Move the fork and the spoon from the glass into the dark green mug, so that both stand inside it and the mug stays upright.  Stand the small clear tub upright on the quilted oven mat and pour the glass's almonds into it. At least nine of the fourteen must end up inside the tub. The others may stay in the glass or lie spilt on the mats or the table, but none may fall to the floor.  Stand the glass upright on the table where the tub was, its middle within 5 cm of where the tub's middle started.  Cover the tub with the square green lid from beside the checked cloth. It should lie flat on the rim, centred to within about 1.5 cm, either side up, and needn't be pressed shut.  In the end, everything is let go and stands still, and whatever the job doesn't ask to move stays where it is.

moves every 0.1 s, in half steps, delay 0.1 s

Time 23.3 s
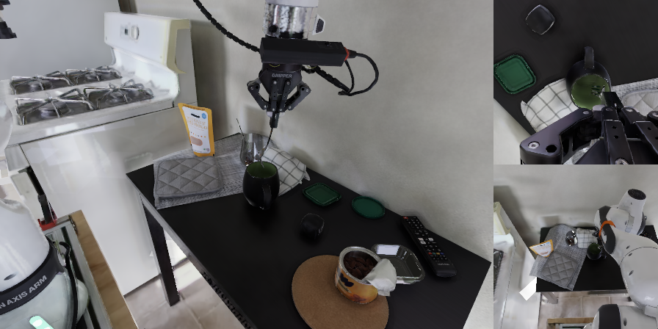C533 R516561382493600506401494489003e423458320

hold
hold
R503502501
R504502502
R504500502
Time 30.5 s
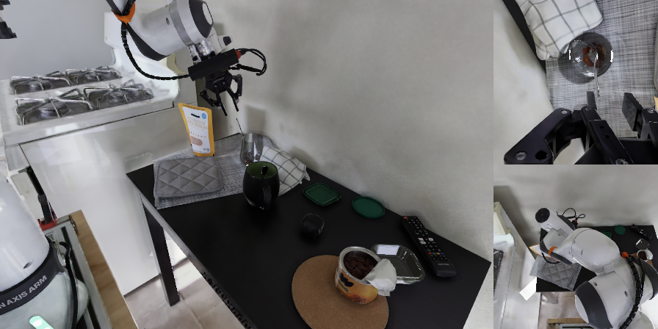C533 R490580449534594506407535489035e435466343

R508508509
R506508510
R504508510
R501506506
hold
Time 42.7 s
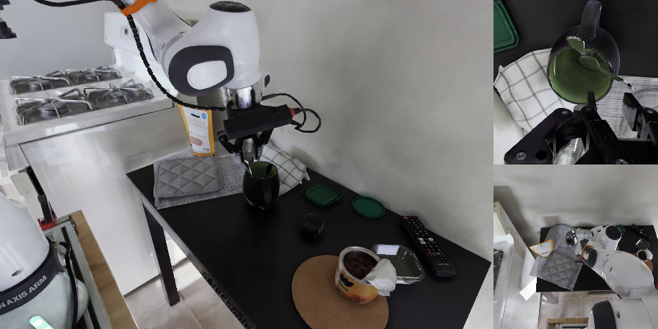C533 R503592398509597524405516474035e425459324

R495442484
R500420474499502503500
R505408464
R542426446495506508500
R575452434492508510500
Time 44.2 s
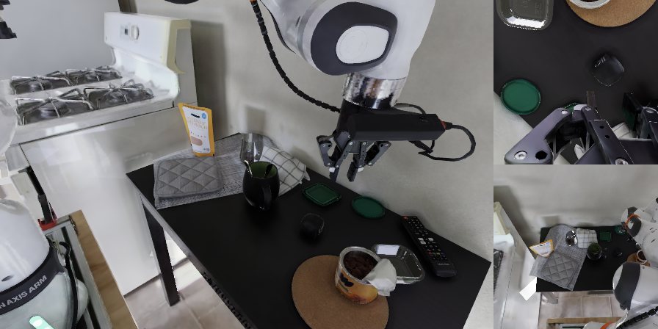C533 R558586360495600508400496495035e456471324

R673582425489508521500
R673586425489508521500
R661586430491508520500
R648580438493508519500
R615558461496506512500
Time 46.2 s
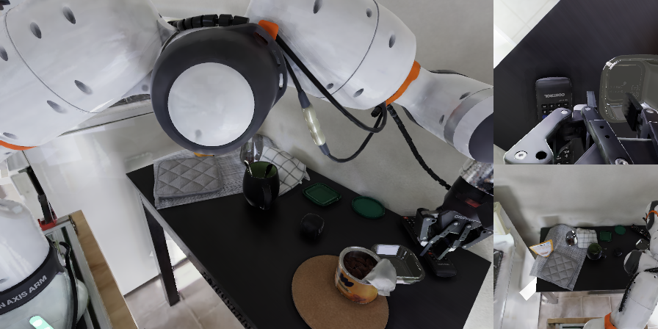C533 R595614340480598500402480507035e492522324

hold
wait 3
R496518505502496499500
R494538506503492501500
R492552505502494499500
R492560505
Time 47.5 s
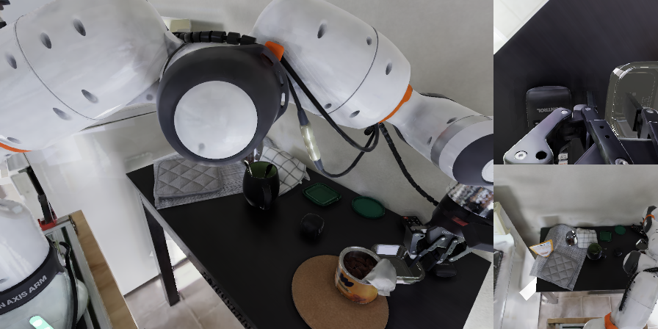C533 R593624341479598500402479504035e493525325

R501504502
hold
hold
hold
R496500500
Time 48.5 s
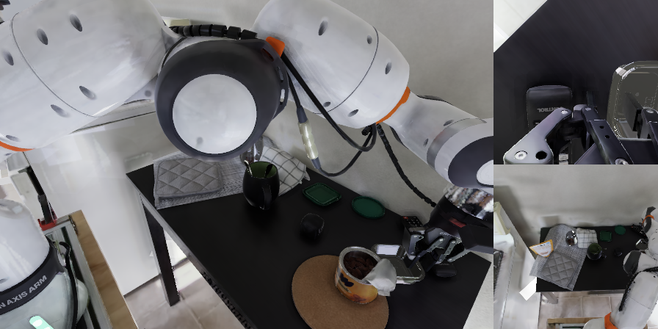C533 R593625342481598501402481503035e492524325

hold
hold
R502504499
hold
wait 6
R502500499500500500464
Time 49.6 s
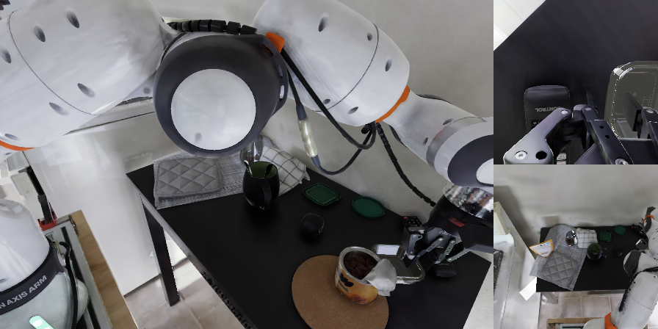C533 R593625341480598500402480503035e492523325

R503500501500500500464
R503500501500500500468
R503500501500500500478
R503500501500500500488
R503498501500500500490
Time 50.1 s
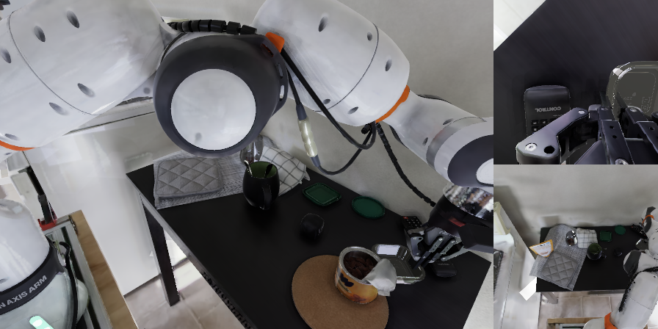C533 R593625341480598500402480503009e492523325

R506468501500500500490
R508436502500500500490
R508396502
R505364504
R489350509
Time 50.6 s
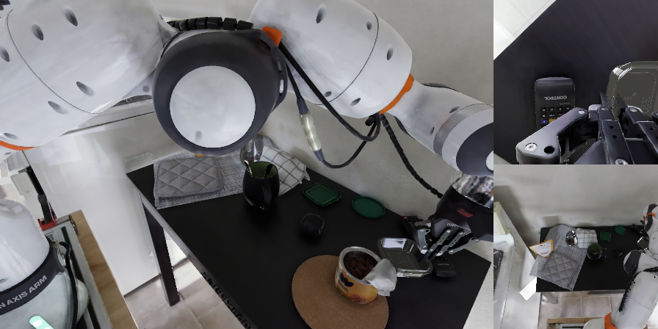C533 R596615342482598500402482503009e491520325

R475348516
R431362536500504504490
R391378556499506506490
R347388572500510507490
R321392579499510506490
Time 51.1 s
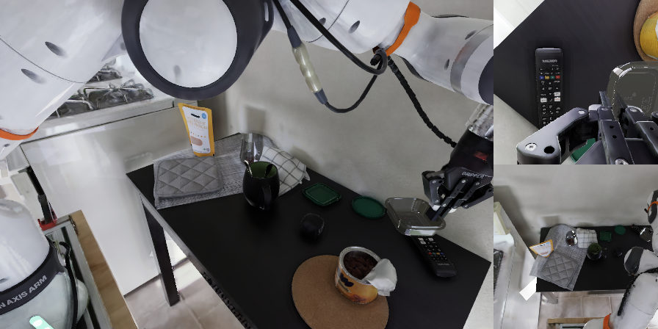C533 R590590349483599501402483503009e484504326

R302394579499512506490
R285404571498512508490
R276422567498512508490
R282430566499514506490
R287440570499514503490
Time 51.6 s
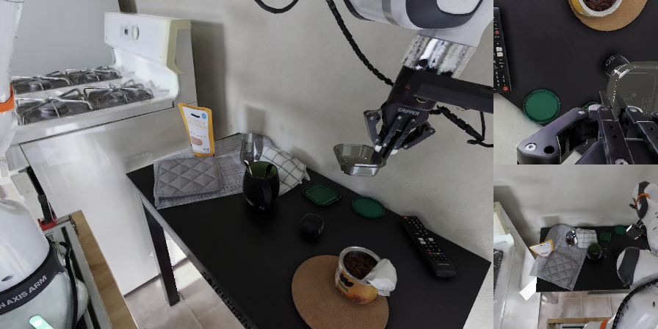C533 R562570367480598501402480507009e464478329

R289450573500514500490
R291474577502516499490
R292494578503516498490
R296522578504516500490
R301542575504516500490
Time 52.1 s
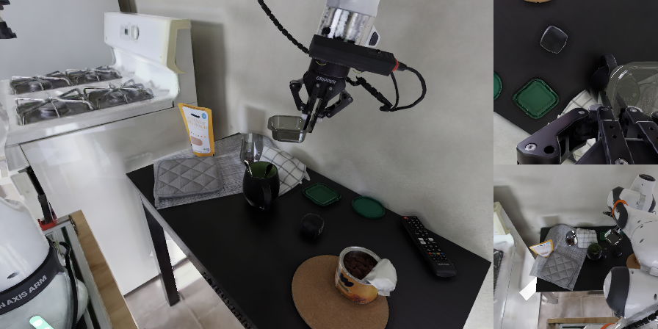C533 R531564383480598500403480511009e444465327

R311566571504518500490
R319582569503518498490
R328596565502518499490
R335604561502516499490
R342606561503516501490
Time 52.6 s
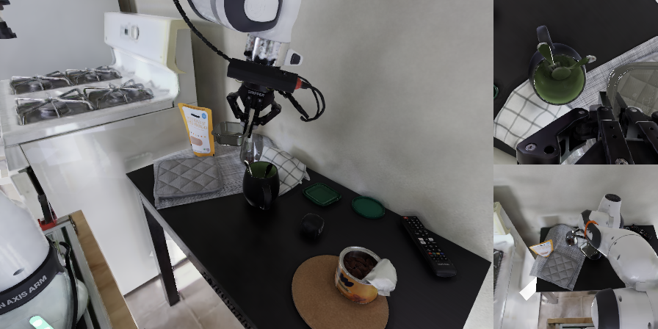C533 R499578400481598502403481516009e431461327

R347608561503516501490
R354606561503516501490
R362608563503516501490
R390606550501516502490
R417604538501514502490
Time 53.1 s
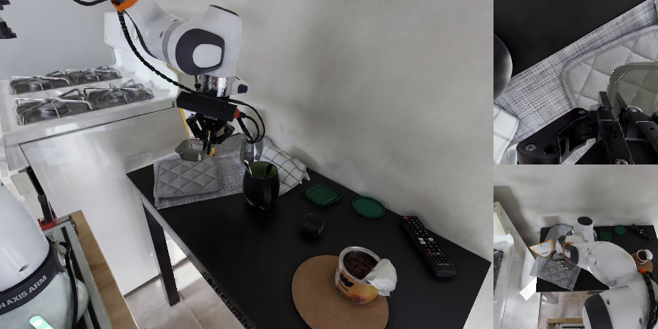C533 R469600415482598503404482521010e431462334

R455590519501512502490
R481578507501510502490
R496550498501510502490
R500526496498508501490
R501508494498508501490
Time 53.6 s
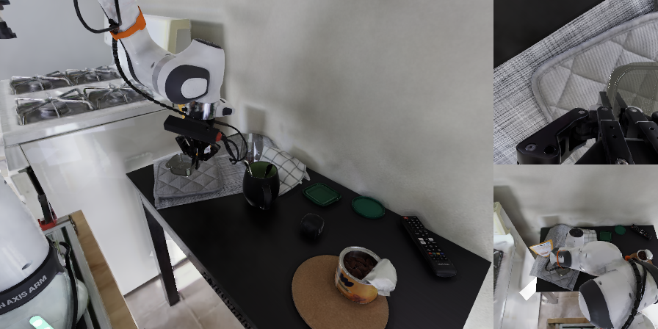C533 R463613418481598504405480522010e436466341

R504498495500508500490
R505496497500508500490
R505498497500506500490
R504498495
R502498496
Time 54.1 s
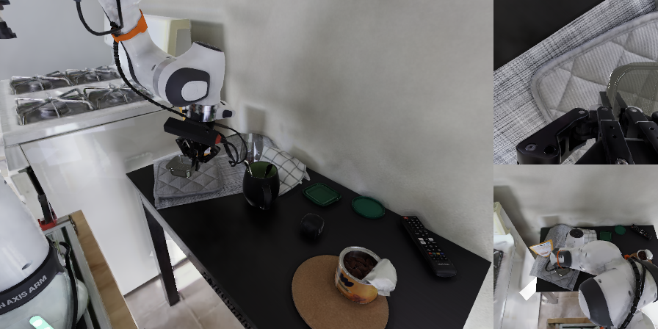C533 R463613418481598505405480524010e437466341

R502498496
hold
hold
hold
R497496499
R497498499
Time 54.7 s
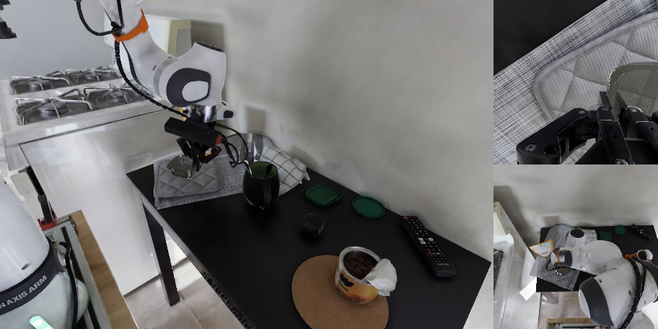C533 R464613417481598505405480525010e437466341

R497498499
R496498498
R496498498
R496500498
R496500498
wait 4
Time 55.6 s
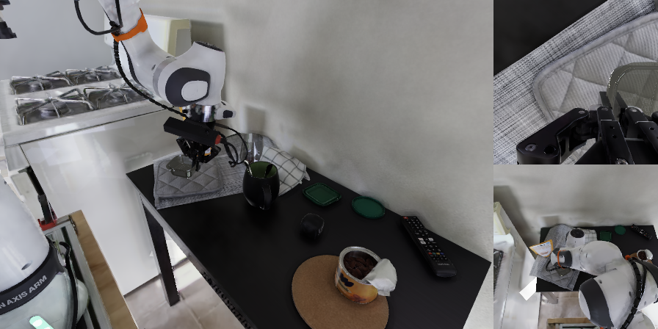C533 R463613417481598505405480525010e437466341

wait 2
R500510500
R500522500
R501532502
R502540503
R503546505
R503548505
R503538505
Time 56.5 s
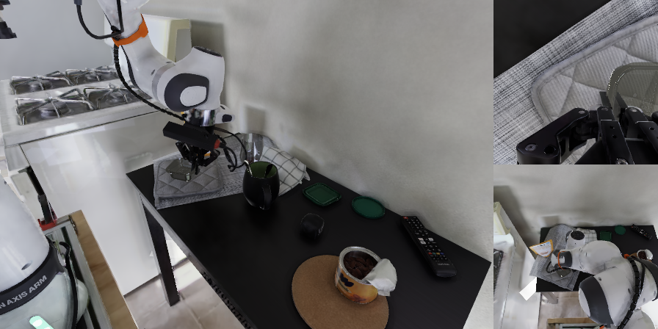C533 R463617416481598505405480526010e438467342

R506530506
R506520506499500498521
R507514507499500498521
R507512507499500498520
R509512506499500498512
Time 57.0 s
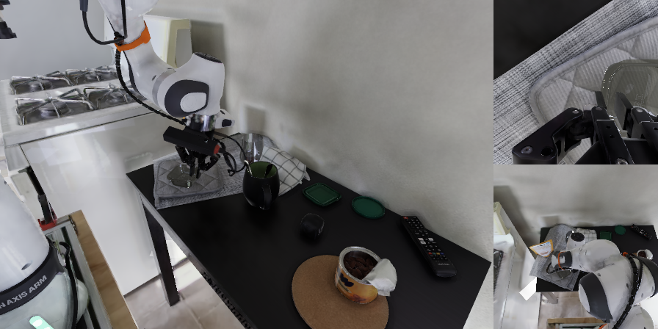C533 R462619416481598505406480526023e440468344

R508512505
R508510505
R506508506
R503504505
R500500504
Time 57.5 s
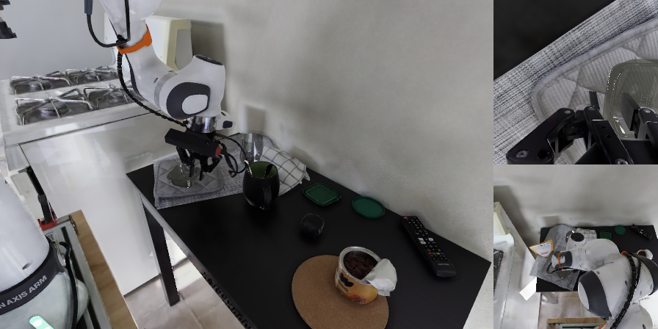C533 R463621417481598505405480525030e441469345

hold
hold
hold
hold
hold
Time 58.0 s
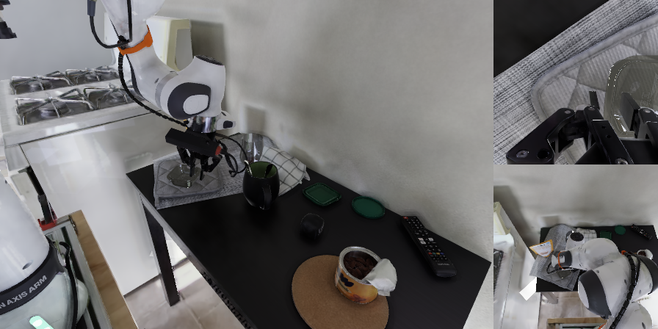C533 R463621417481598505405481526030e441469345

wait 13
R498500497
hold
hold
hold
hold
hold
R506472499
R511444498
R532416506510490501511
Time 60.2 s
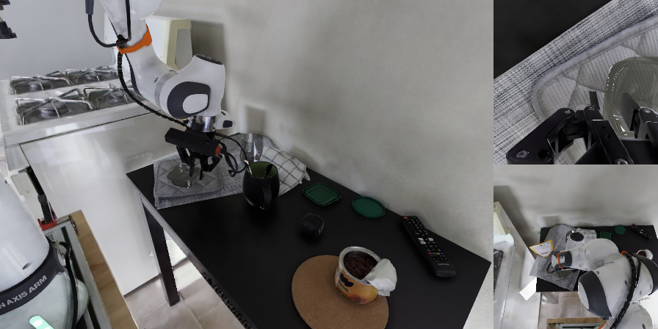C533 R463620417481598505405481526030e440468344

R553400516520480502511
R577400532537464503527
R593408543548454505519
R605422555555444505533
R612434562561440507524
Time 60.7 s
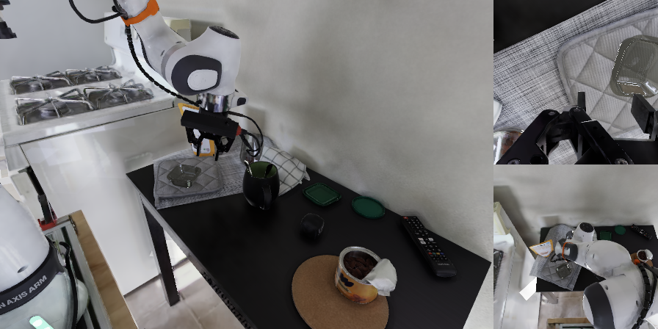C533 R476601420479596519402478503062e437464336

R618450572567434505524
R626466581573430507515
R631494588574430508509
R633516591575432510500
R625532590569440509500
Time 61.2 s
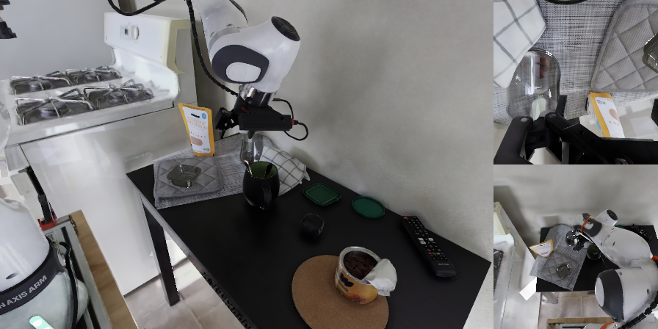C533 R496592428463583541412484455087e449470334

R614538584565448509500
R592534575554460507500
R575526567544470506500
R551518551531482504500
R533512538520488502500
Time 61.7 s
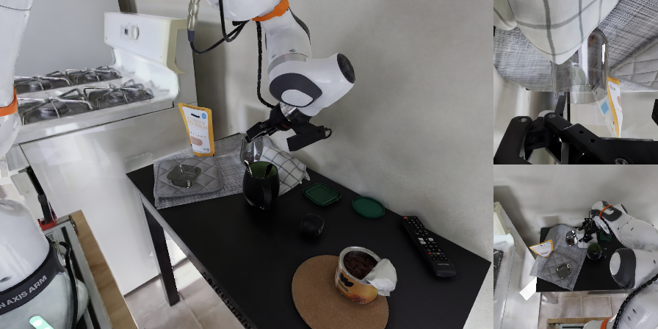C533 R510596436449570551426495433088e468483335

R521508527513494501500
R516508518510496501500
R515510512509496499500
R514512510507496500500
R513514509507498500500
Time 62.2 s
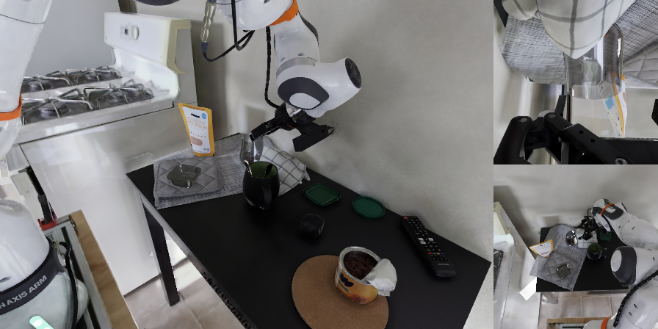C533 R512596439447567552429499430088e472487336

R510512505
R507506503
hold
R498496501
R496494500
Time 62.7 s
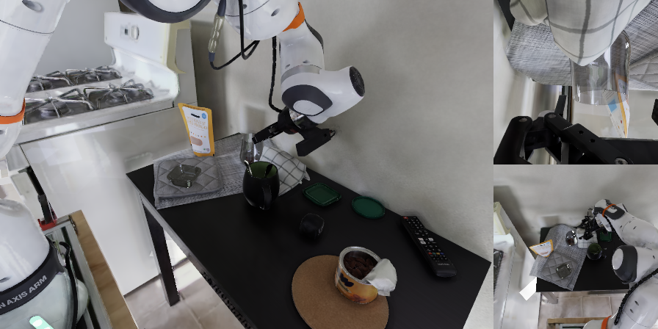C533 R514598440447565554429500429088e474490336

R496496500
R496496498
R498498497
R500498496
R500498496
R500498496
R498498497
R498498497
R497500495
